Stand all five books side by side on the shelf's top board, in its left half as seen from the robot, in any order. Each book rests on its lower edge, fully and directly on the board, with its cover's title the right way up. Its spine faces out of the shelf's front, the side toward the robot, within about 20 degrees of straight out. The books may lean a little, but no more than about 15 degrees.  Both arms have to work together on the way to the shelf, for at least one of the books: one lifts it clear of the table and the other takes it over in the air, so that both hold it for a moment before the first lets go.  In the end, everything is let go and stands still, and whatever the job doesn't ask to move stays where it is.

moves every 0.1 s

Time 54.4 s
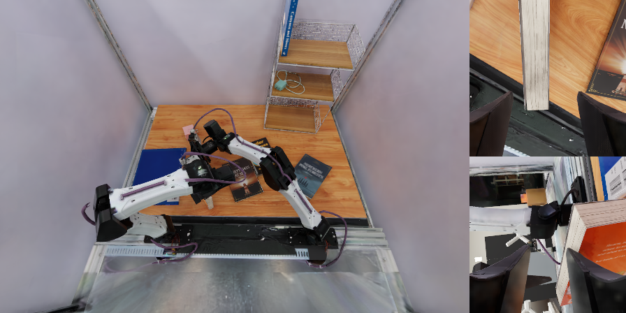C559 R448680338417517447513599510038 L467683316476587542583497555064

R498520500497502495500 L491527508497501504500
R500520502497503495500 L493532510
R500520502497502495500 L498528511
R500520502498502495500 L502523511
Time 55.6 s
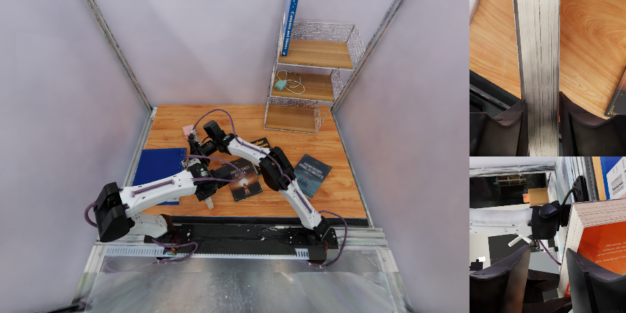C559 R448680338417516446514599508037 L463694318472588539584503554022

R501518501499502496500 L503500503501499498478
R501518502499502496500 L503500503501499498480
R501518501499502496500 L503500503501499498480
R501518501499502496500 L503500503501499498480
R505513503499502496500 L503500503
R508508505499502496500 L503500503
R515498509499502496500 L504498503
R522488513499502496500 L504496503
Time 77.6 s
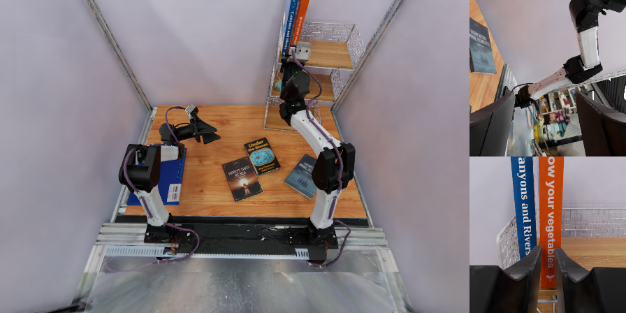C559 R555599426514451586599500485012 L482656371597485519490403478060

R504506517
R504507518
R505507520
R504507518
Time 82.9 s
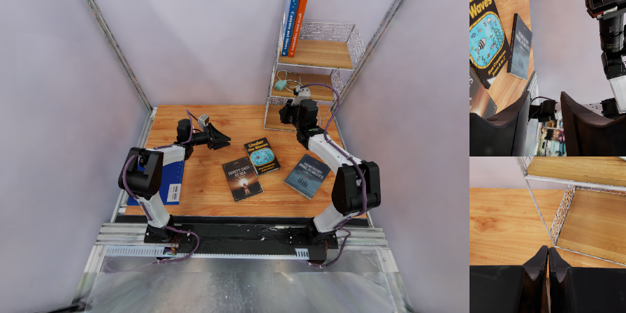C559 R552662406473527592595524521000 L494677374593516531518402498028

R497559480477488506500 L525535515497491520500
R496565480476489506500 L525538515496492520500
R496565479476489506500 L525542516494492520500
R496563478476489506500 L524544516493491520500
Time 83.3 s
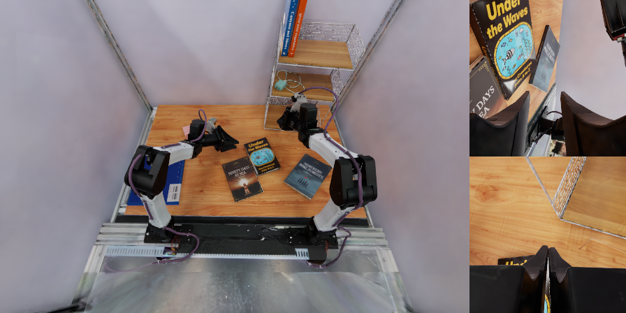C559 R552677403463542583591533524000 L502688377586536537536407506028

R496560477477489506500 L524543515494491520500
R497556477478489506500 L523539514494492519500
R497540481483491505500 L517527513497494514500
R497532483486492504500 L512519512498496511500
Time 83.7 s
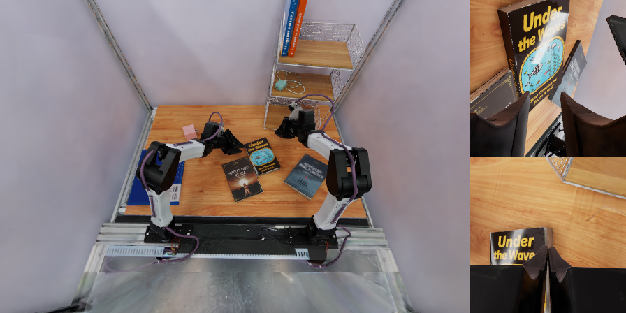C559 R552693398454555570587543523000 L508700378575553538551416517028

R497524486489492504500 L508513510500497508500
R497520489491492503500 L509509510500498506500
R498518491492493503500 L510507509501499505500
R499512492494495502500 L509504507501500503500
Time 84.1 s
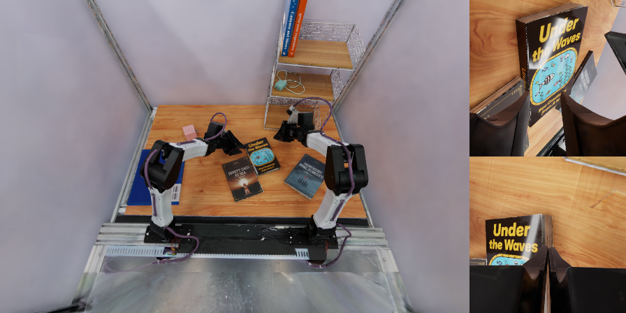C559 R551699396450559563585547524000 L508703380570559540556420521028

R499509492495495502500 L509500505
R500507493495496501500 L508498505
R500507494495496501500 L508496505
R500509494495496501500 L508495505502502499500
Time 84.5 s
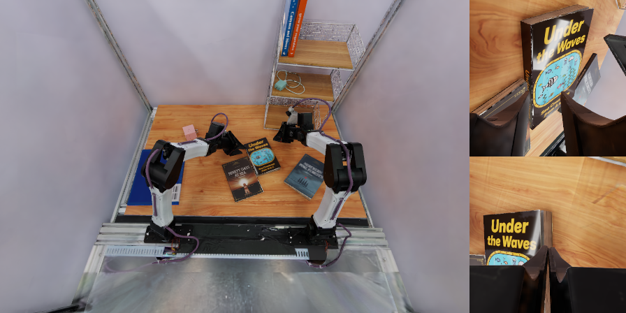C559 R551702396447561559584549524000 L509705380568561540558421522028

R500511493495496501500 L508495505502502499500
R501511492495496502500 L508496504502502499500
R501507493496496501500 L505498501
R501503494497497501500 L502500499
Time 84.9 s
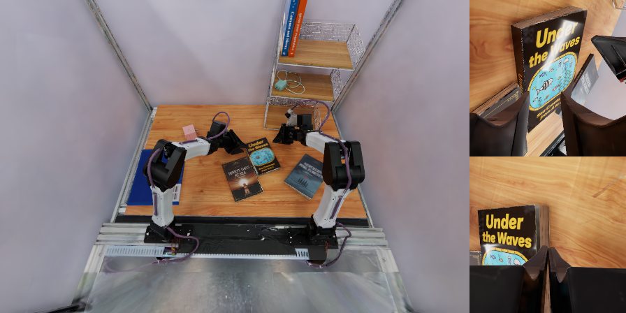C559 R551705395446563556583551524000 L510704382569560541557421521028

R500499496498497501500
R500499496
R500499495
R501501495
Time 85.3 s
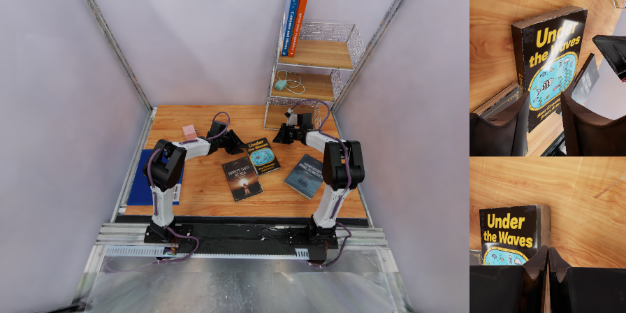C559 R551705394445563554582551525000 L510704381569560540558421520028

R501501495
R500500497
hold
hold
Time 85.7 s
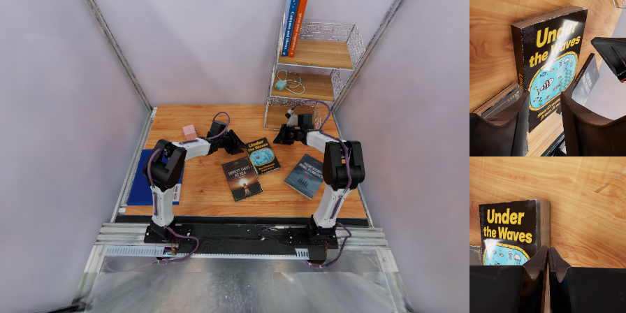C559 R551705393444564553582552525000 L511704381569560540558421520028

hold
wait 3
R497509499 L503510501
R494520498 L506521501500501500500
R491528497 L508529501500502500500
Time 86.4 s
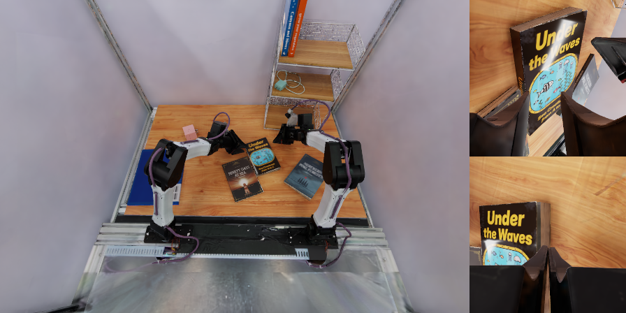C559 R551705394444563553582552525000 L511705382569559541557420519028

R491535494 L508533500
R491533492 L507524499
R490526493 L506514501
R492518496 L504508501
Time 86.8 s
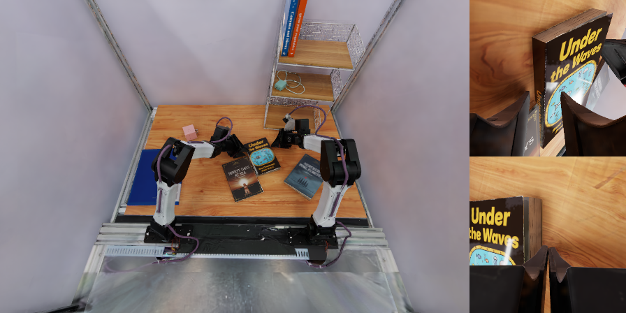C559 R550713393443563552581552526000 L513714382570561539558421520028

R493516496 L503508501
R494517495 L503510500
R494519493 L503511499
R492518492 L505509499
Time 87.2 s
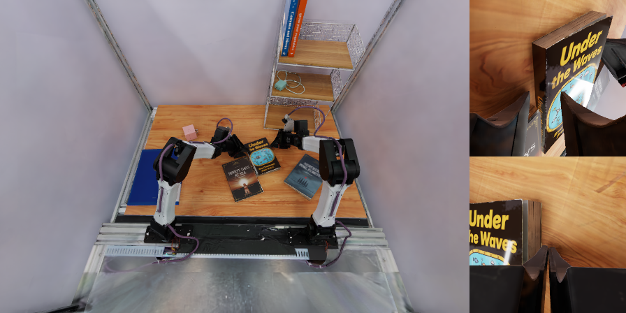C559 R549715394443562554581552527000 L514715383571559540557420517028

R491517491 L507509500
R489514491 L511508501
R487514489498502499500 L515507502498500502500
R487514488497502499500 L514505503498499501500
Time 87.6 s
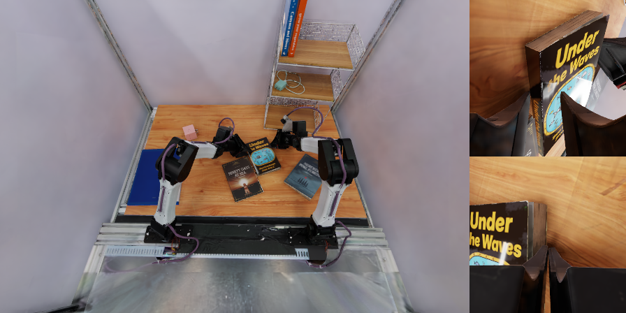C559 R547715394443561555582551527000 L517715384572557539556419516028

R486513486496502499500 L514502502
R484513484495501500500 L511493500499499496500
R483513482495500500500 L510484499501499491500
R481512480494499500500 L510474499502500484500
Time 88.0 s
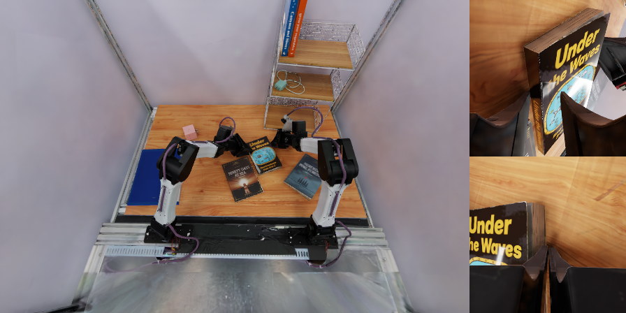C559 R548715396446561558583549526000 L518715384572557539555418517028

R481512479494498501500 L511464499504501478500
R480512478493498501500 L512456500505503476500
R480512477493498501500 L513450502506504475500
R481512477493498501500 L513448505508503478500
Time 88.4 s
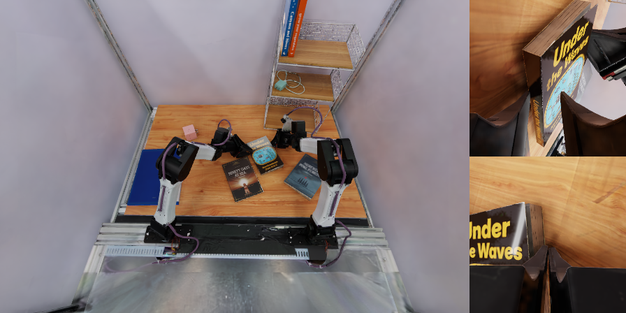C559 R548715396447561559584548526000 L518712383579548538545412518028

R480512476493497501500 L513450505509502480500
R480512476492497502500 L513454504508502483500
R479512475492496502500 L513455503508502485500
R479512474492496502500 L514457503508502485500
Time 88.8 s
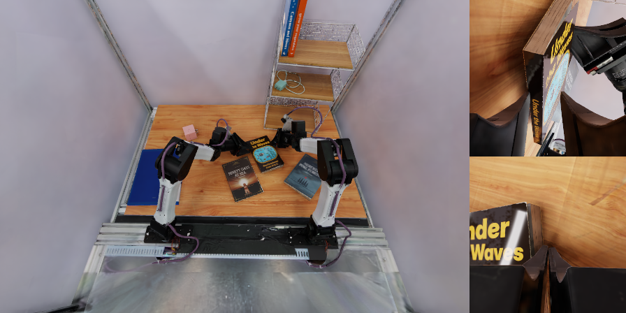C559 R548715397448561560585547525000 L518709384583541539537409516028

R478511474492496503500 L515458503508502485500
R477511473492496503500 L517458503508503485500
R477511472491495503500 L519459504508504484500
R476511472491495504500 L520461504508504484500
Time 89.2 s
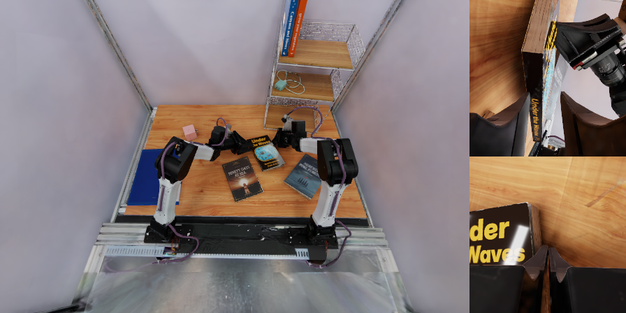C559 R549715398450561562585546524000 L520704384586534538531406514028

R475511471491494504500 L522463505508504485500
R475511471491494504500 L523466507507503487500
R474511470490494505500 L525465509507503489500
R473511469490493505500 L527464510507503491500
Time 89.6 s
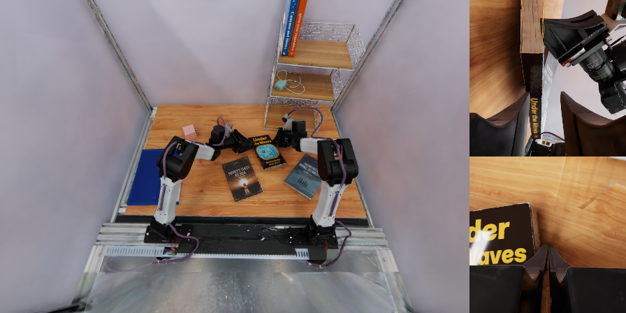C559 R550715399452561563587544523000 L522701386589527536524404512028

R471511468490492506500 L528465509506503492500
R470511467489492506500 L528471508505503494500
R470511467489492506500 L528480506502502496500
R470511467489492506500 L525492505
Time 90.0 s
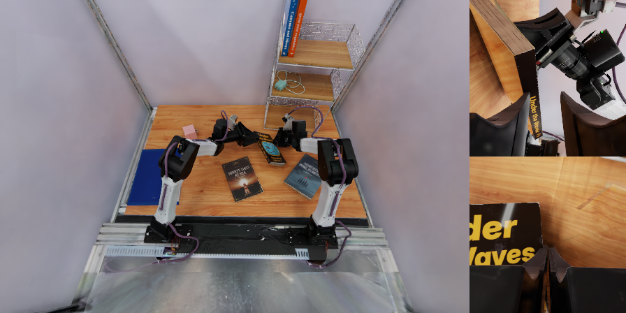C559 R551715399452561563587544523000 L528690389593517534517402503028

R471511468489492506500 L520501505497500500500
R472511468489492506500 L518507506495500502500
R474511469489492506500 L518509507494500503500
R475511469490492506500 L520510507492501504500
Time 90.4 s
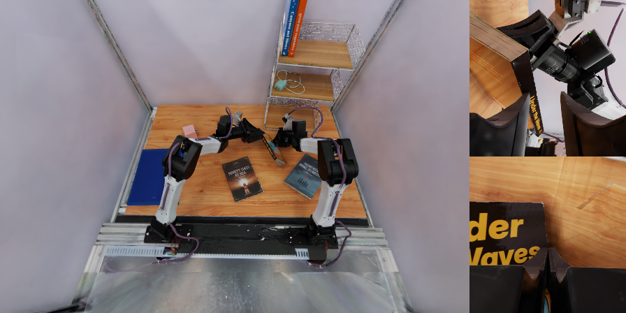C559 R551715399452561563587544523000 L534686391594514531515401499028

R476511470490492506500 L521512507491501504500
R478511470490492506500 L519514506491500505500
R479511471490492506500 L516517505491500505500
R480511473490493505500 L510520503490499505500
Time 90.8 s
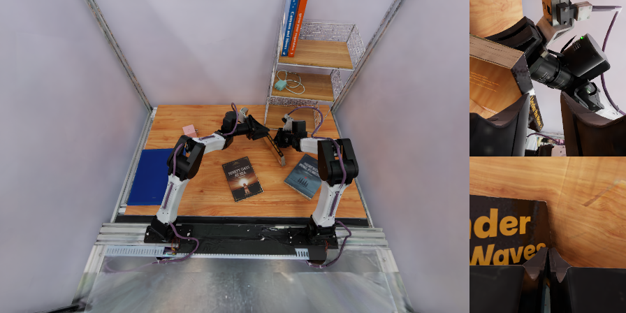C559 R549715398450561561585546524000 L540683392595513528514401498028

R482511474491494504500 L505522503491498505500
R484509475492495503500 L501523502491498505500
R486508476492495503500 L500523501491497505500
R491500474493495500500 L500522501491497505500
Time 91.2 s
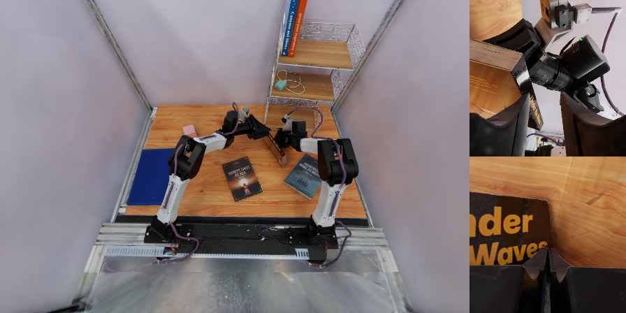C559 R549715397449561560585547525000 L541683393595513528514401499028

R497491472493495498500 L500522501491497505500
R503480468494496494500 L500522501492498505500
R510469468496497492500 L500521500493498505500
R512461468496498491500 L500521500494498505500
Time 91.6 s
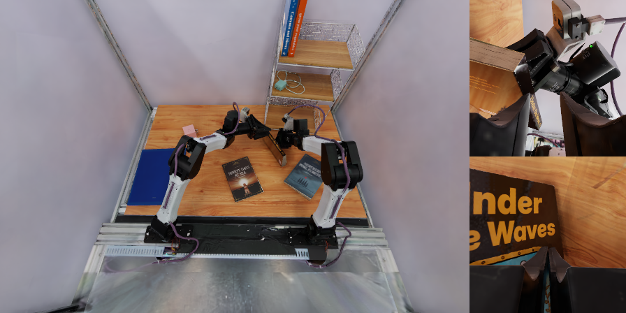C559 R550709392449565557586544526000 L541683393595514528514401501027

R515461469496499489500 L499521500494498504500
R515464467493500488500 L499521500494498504500
R515465468492501487500 L498520500494499504500
R515462468492502486500 L498521499495499504500
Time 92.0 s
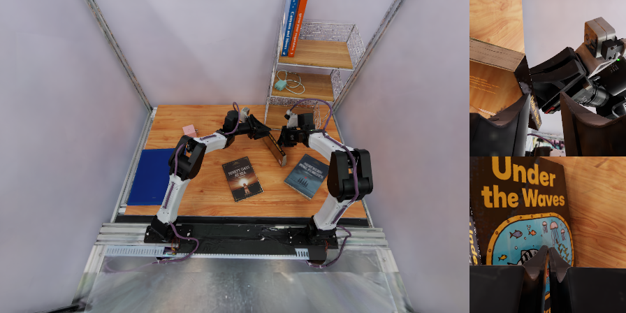C559 R553698385454572553589538525000 L541683393595514528514401502027

R516460467492502486500 L498521499495499505500
R515461465492502486540 L498521499495499505500
R513462464491501486540 L498521499495499505500
R512463462491501486540 L498521499495499504500
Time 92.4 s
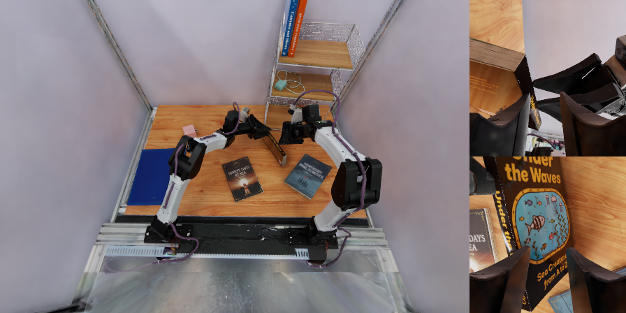C559 R557686378462579549593530522040 L541683393595514528514401502027

R512464461490501486527 L498521499495499504500
R508468461491501486523 L498521499495499504500
R503473461492501486513 L498521499495499504500
R490485464495501486500 L498521499495499504500
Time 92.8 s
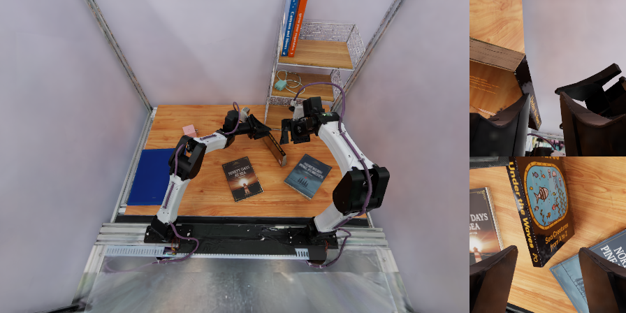C559 R558677372470584544595523521064 L541683393595514528514401502027

R483494468497502486500 L498521499495499504500
R483498475499503488500 L498521499495499504500
R487501481500504490500 L498521499495499504500
R493503485500506491500 L498521499495499504500
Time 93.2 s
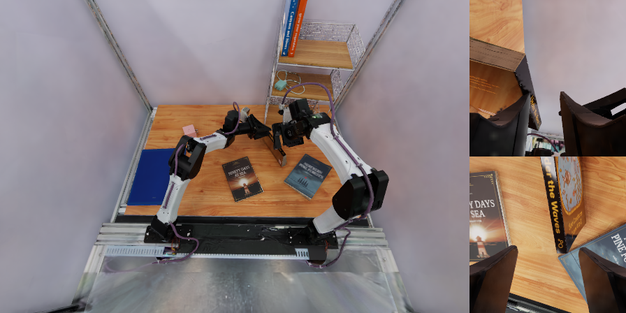C559 R550675365476588542596515525064 L541683393595514528514401502027

R496505487500506492500 L498521499495499504500
R496505487500505493500 L498521499495499504500
R497505487500505494500 L498521499495499504500
R498505487500505494500 L498521499495499504500
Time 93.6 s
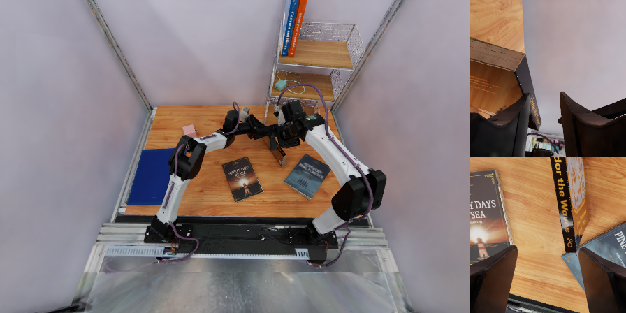C559 R547675364481588543597510524064 L541683393595514528514401502027

R498505487500505495500 L498521499495499504500
R497505488500504495500 L498521499495499504500
R499504489500504495500 L498521499495499504500
R502504490500504496500 L498520499496499504500
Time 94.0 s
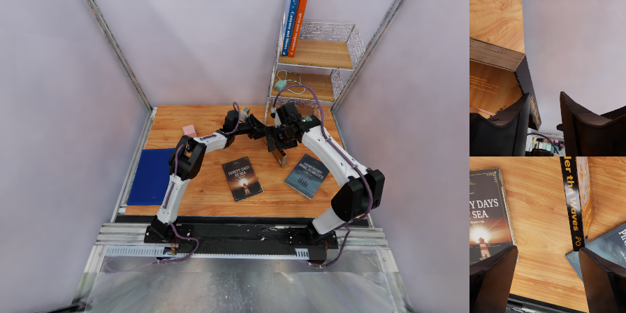C559 R544676363482589543597508523064 L541683393595514528514401502027

R504503491500504496500 L498521499496499504500
R506504492500504497500 L498521499495499504500
R506504492500504497500 L498521499495499504500
R505504492500503497500 L498521499496499504500
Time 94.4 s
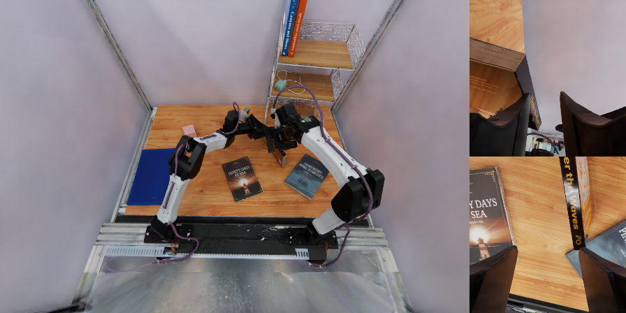C559 R545676362484589543597507522064 L541683393595514528514401502027

R504502493500503497500 L498521499496499504500
R502499496 L498521499496499504500
R501499498 L498521499496499504500
R502500499 L498521499496499504500
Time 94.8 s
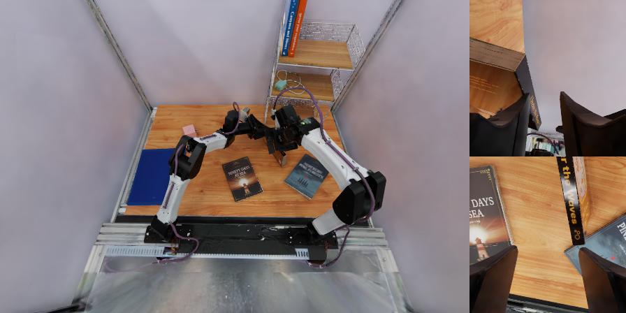C559 R545676361487589544598505519064 L541683393595514528514401502027

R501501499 L498521499495499504500
L498521499495499504500
L498521499496499504500
L498521499496499504500
